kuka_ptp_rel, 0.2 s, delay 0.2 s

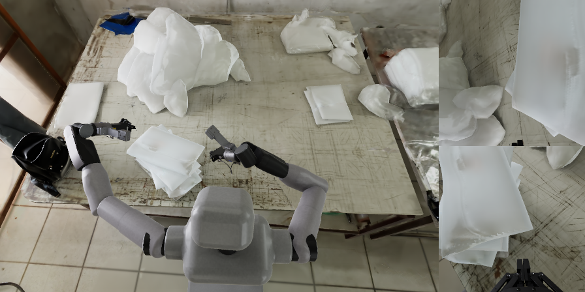R joints 63 28 -60 -112 115 60 -53, 419 80 262, 40 55 -74, 76 -64 -7, 0. L joints -62 59 34 -40 0 -47 -79, 558 485 255, 54 -47 -70, -73 14 -67, 0. Camera -103 11 1253, 49 3 -87, 4 -100 -1

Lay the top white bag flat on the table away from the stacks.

R: PTP_REL {A1 1.78, A2 0.34, A3 -3.89, A4 -0.19, A5 -0.55, A6 -3.57, A7 1.37}
L: PTP_REL {A1 0.31, A2 1.98, A3 3.60, A4 -1.40, A5 -1.81, A6 -0.26, A7 2.34}
